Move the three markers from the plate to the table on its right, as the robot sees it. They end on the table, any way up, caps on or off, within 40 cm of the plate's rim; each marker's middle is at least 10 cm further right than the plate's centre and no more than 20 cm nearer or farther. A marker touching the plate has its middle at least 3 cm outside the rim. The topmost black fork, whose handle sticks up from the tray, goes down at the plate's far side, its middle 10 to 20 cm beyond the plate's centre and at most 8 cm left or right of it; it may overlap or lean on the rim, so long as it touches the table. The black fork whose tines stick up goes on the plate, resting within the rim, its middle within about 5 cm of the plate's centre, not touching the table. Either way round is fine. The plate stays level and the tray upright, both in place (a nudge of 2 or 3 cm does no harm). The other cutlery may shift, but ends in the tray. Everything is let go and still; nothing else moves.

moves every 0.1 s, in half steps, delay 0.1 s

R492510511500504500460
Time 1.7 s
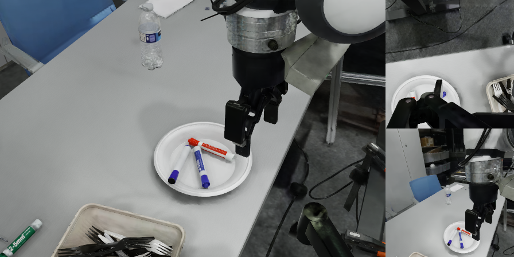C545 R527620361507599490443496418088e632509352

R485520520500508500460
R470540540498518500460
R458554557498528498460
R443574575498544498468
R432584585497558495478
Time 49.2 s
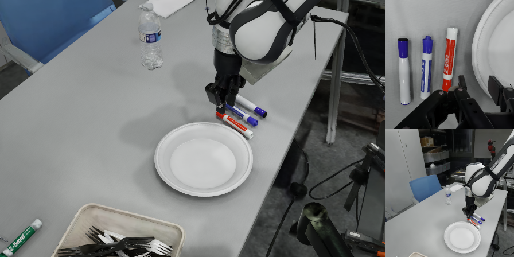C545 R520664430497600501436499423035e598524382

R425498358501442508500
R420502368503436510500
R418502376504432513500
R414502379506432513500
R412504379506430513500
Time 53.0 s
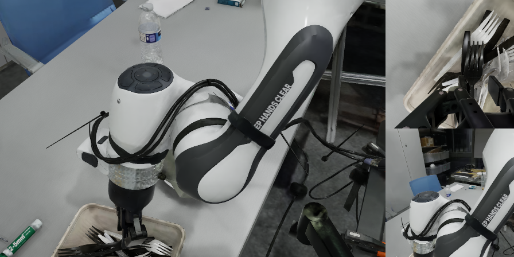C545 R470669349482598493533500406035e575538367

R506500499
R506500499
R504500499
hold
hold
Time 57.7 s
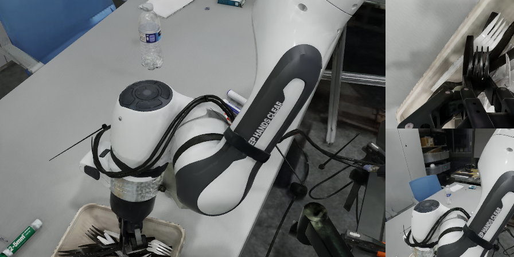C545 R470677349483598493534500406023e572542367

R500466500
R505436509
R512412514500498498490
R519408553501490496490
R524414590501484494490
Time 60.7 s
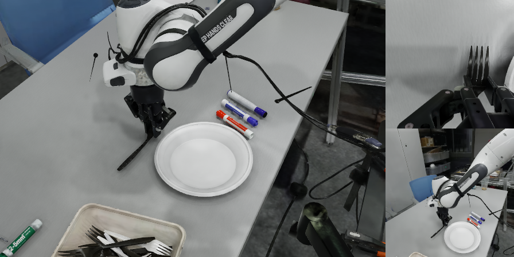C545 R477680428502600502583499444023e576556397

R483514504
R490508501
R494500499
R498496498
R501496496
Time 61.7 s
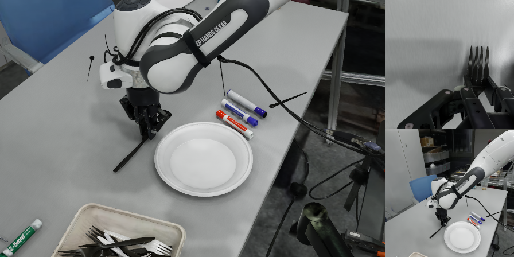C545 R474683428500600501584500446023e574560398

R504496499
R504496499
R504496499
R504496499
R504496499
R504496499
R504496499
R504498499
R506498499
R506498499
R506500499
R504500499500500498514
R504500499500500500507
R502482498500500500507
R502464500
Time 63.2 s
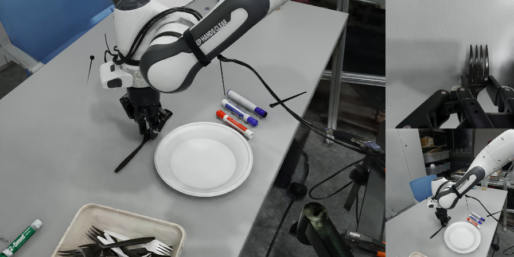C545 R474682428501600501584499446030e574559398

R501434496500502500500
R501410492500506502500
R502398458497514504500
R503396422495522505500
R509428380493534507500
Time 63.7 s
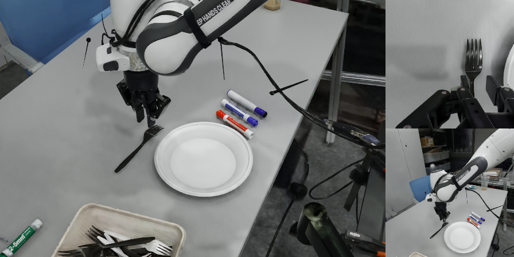C545 R473670427499600500583501444030e577552395

R513458352493542507500
R514484338493548509500
R513498334492552513500
R511502336492554513500
R510500340492556515500
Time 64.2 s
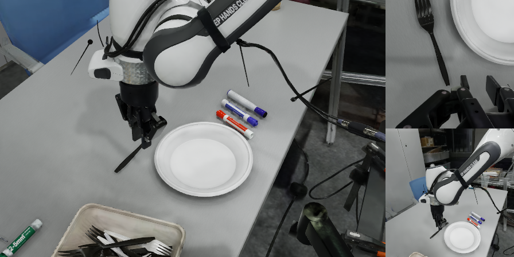C545 R474662399495600496566500425030e581539385

R508494342492554515500
R508492342492552515500
R505498345494546513500
R503504351494540511500
R495530380497530508500
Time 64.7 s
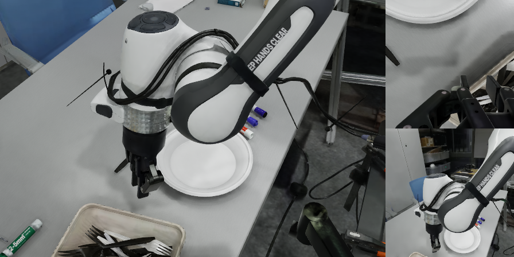C545 R476663368486599493541500409030e582533374

R488552410497520506500
R481564451499512506500
R473570476499508506500
R473556492499506506500
R472540496499504504500
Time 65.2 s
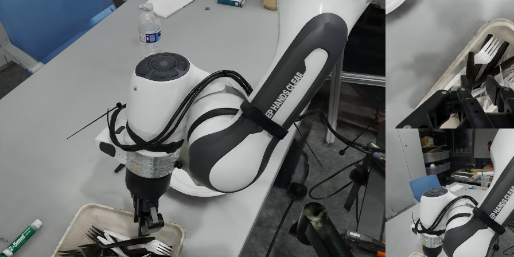C545 R477670354484599493533499405030e579534367

R471522494
R467512491
R467508491501502506500
R467510489
R473512490
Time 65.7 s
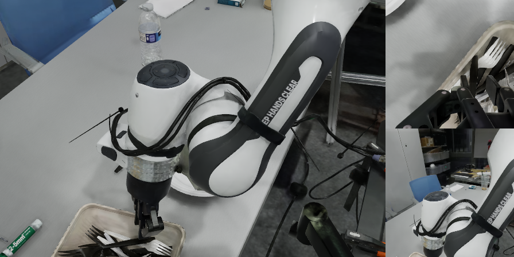C545 R476672355484598494532499405030e577536368

R481512491
R489510494
R494504497
hold
R502494498
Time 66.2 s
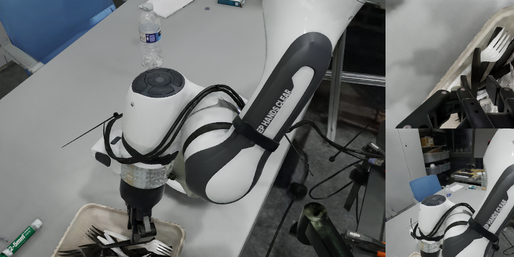C545 R473675354482598494531500405030e575538368

R502494498
R504494501
R506496503
R506496503
R506496503
R506496503
R506496503
R506496503
R506496503
R506496501
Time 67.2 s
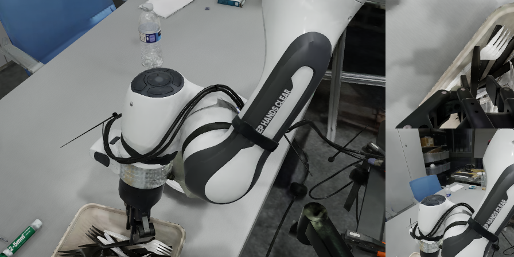C545 R473674353482598494531500405030e575539368

R506498499
R506498499
R508500499
R506500501
R504500501
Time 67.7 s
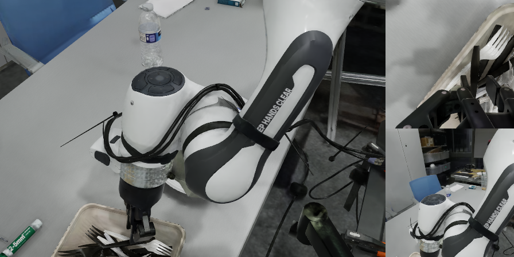C545 R473674353482598494531500405030e575538368

hold
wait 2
R498514500500498500491
R496526497500496500491
R494536497500496500495
R490544497
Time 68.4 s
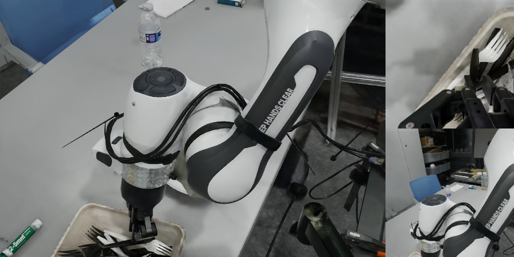C545 R474674353482598494531500405021e575538368

R486546498
R480544497
R476536501
R473526502
R471520502
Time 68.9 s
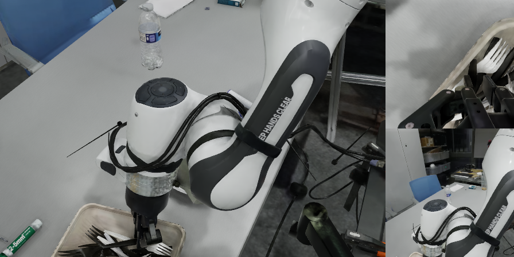C545 R476679353484598493532499405022e574540369

R471516502
R471516502
R471516502
R476516501
R482514499
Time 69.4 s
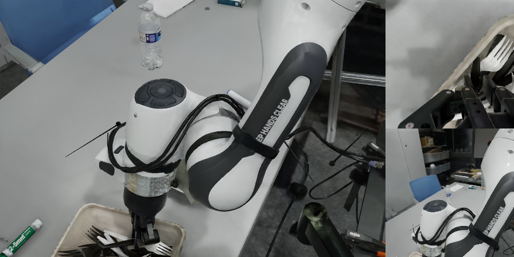C545 R474680353483598493532499405022e573541369

R488510498
R494504497
hold
R502494500
R504494503
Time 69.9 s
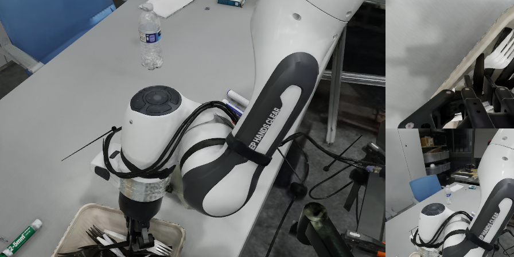C545 R472682353482598493532500405022e571544368

R506496503
R506496503
R506496501
R506496501
R506496501
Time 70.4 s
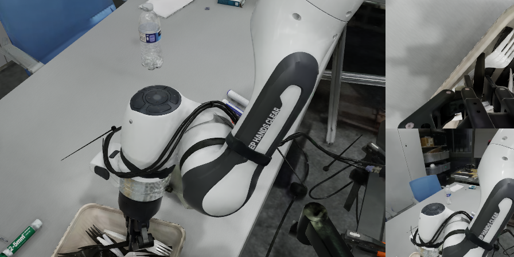C545 R472682353482598494532500405022e571544368

R506496501
R506496501
R506496501
R506496501
R506496501
R506498501
R506500501
R504500501
hold
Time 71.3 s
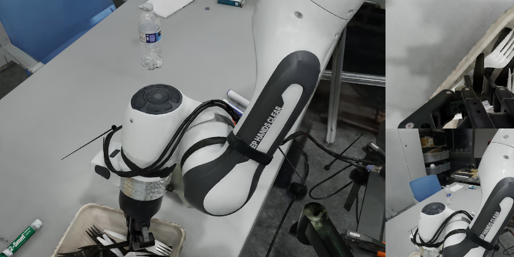C545 R472681353482598494533500406022e571543368

hold
hold
hold
R500500500500502498478
R500500500500504498478
R500500500500502498482
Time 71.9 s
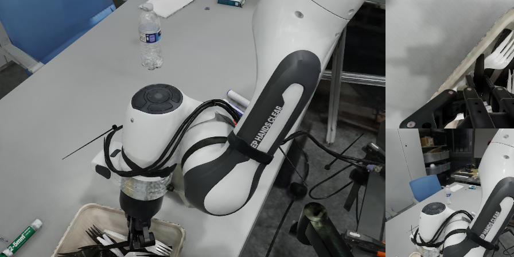C545 R473681353482598494533500405014e571543368

R500500500500502498488
R500500500500502498488
R500500500500502500488
hold
hold
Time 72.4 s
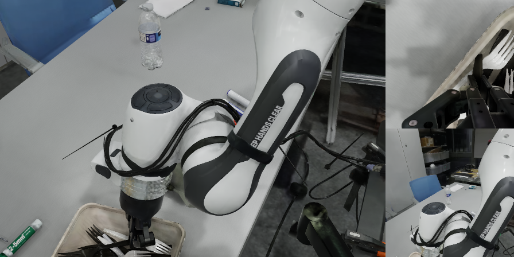C545 R473681353482598494533500405011e572542368

R500484498
R502468498
R506436501
R512412504
R537396525498502498490
R560390547499502496490
R588418581499498492490
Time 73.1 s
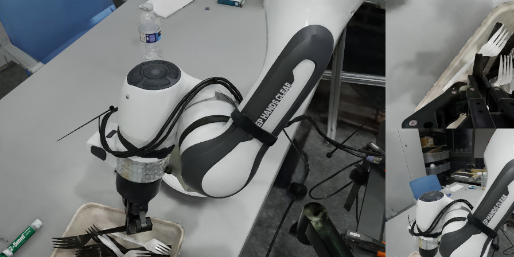C545 R473669356482598495530501405011e577536368

R605448603501496490490
R613476615501496490490
R615490615501496490490
R614494611499494490490
R608492606499494490490
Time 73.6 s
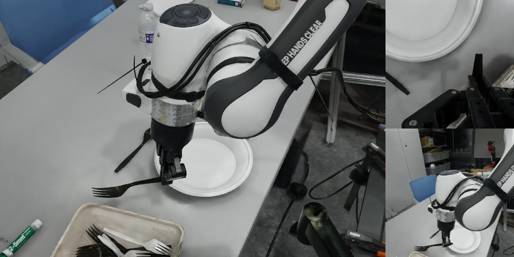C545 R490661378489599498529501404011e590525373

R604488605501494490490
R602486607501494492490
R600494607501494492490
R600502611501494492490
R581538588501494494490
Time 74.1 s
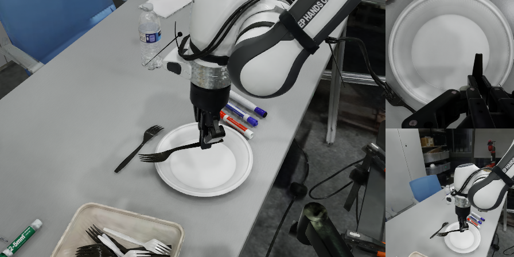C545 R510660401497600499529500404011e599521377

R562570565501494496490
R532586533500494500490
R506594513500492502490
R490586503499492504490
R482576501501492504490
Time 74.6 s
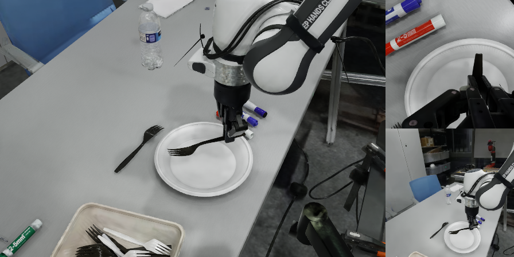C545 R522670411501600499528499404011e599523381

R477560503501492504490
R475548505503494505490
R473532506503496506490
R473522508503496506490
R473516508503496505490
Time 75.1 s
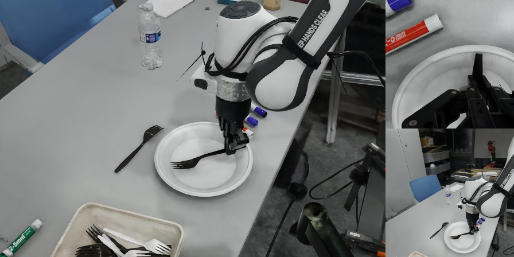C545 R523678410501600498530498405011e595527385

R475514509503496505490
R475514507503496505490
R475514507
R479514503
R484512502
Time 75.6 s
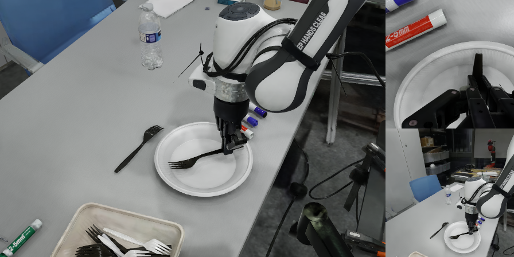C545 R521679411500600499532499405011e594527385

R492506501
R496502501
hold
R502496500
R502496500
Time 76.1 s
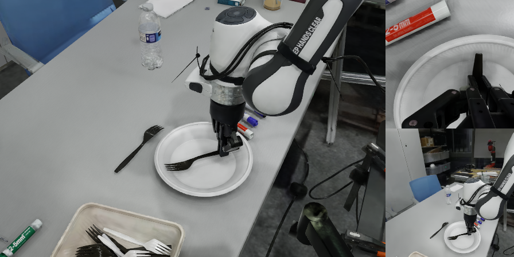C545 R519680411499600500532500405011e593529386

R502496498
R502496498
R502496498
R502496498
R502496500
R502496500
R504496501
R504496501
R504496501
R504496499
R504498499
R504498499
R504500499
R504500499
R504500499498500500540
R504500499498500500540
R504484499498500500540
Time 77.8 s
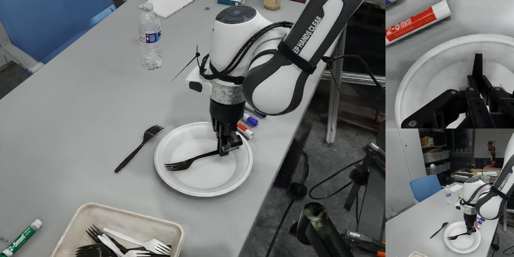C545 R519680411499600500532500405018e593529386

R504466499500500500540
R502440498498500500540
R505416497498500500540
R503402494496502499537
R505396493496500499527
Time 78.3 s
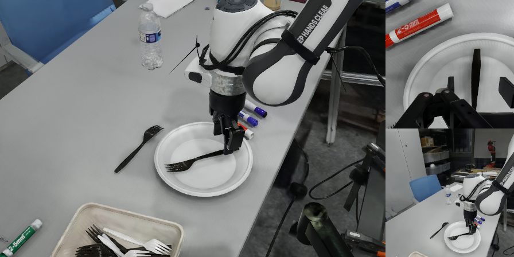C545 R519673412499600501531501405066e597525383

R507408491496498499518
R507426491496496499508
R508456489494496501500
R505480491494496501500
R503496490492496501500
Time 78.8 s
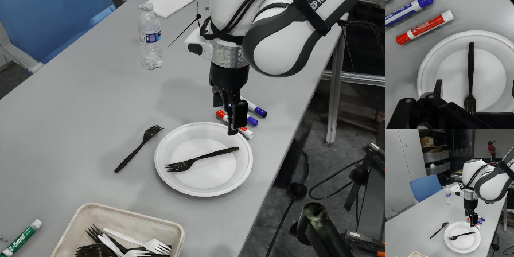C545 R519657412499600503530503405088e605518377

R501504492492496499500
R499504492492496501500
R497502492494496501500
R497502494494496501500
R497502495
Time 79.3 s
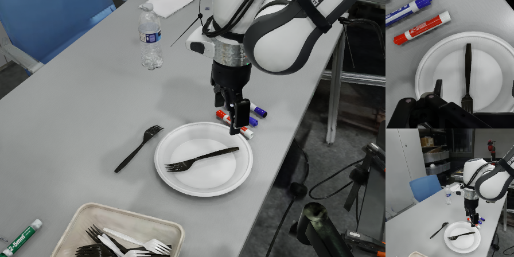C545 R520657412499600501531501405088e606518376

R496502497
R496502501
R496502501
R496502501
R496502501
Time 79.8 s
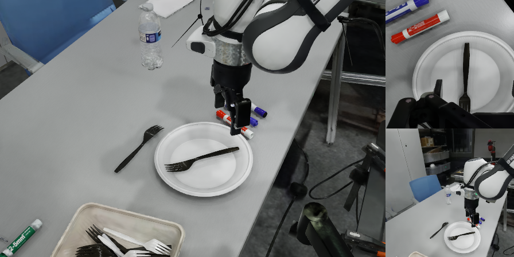C545 R520657411499600499532500405088e606518377

R496502501
R496502501
R496502501
R496502501
R496500501
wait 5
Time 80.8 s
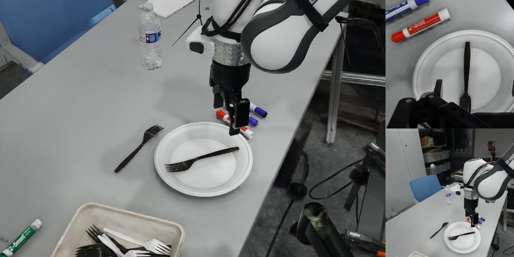C545 R519657411499600499532499405088e605518377

hold
hold
hold
hold
hold
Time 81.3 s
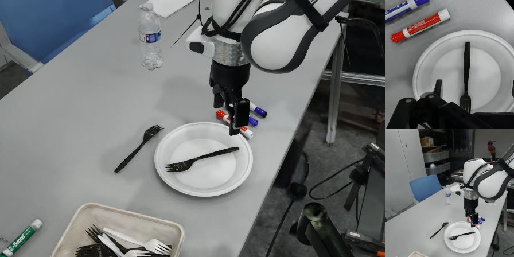C545 R519657411499600499532499405088e605518377

hold
hold
hold
hold
hold
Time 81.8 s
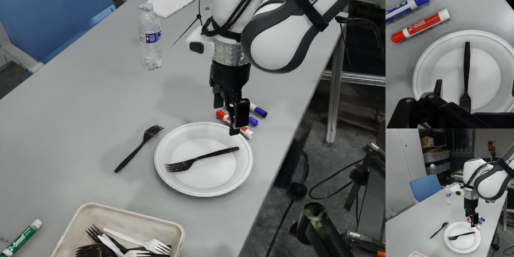C545 R519657411499600499532499405088e605518377

done
